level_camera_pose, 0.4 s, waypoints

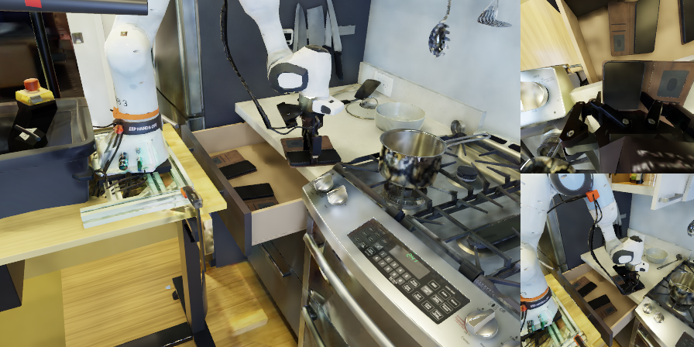R 159 628 1137, 0 100 -2, -13 2 99, 88. Camera 638, 0 52 86, 100 0 0
R540657534500600498487502599088

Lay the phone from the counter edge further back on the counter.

R539656534500600498486502599088
